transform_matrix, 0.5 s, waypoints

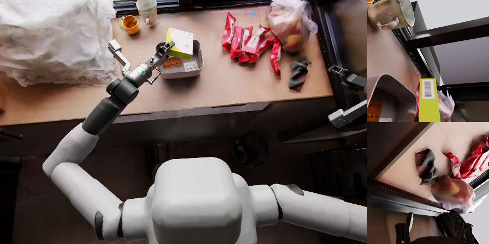R 369 -523 203, 63 -1 -77, 53 73 42, 70. L 568 34 149, 70 -66 -26, 9 -29 95, 34. Camera 75 34 906, 26 -3 -97, -10 -99 0
right matrix: -0.563 0.532 0.632 0.369 0.680 0.733 -0.011 -0.523 -0.470 0.423 -0.775 0.203; gripper: 0.070
left matrix: 0.704 0.087 0.705 0.568 0.695 -0.286 -0.659 0.034 0.145 0.954 -0.262 0.149; gripper: 0.034

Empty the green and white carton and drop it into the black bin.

right matrix: -0.563 0.532 0.632 0.369 0.679 0.734 -0.012 -0.523 -0.470 0.422 -0.775 0.203
left matrix: 0.578 0.319 0.751 0.587 0.813 -0.138 -0.566 0.025 -0.077 0.938 -0.339 0.140; gripper: 0.031
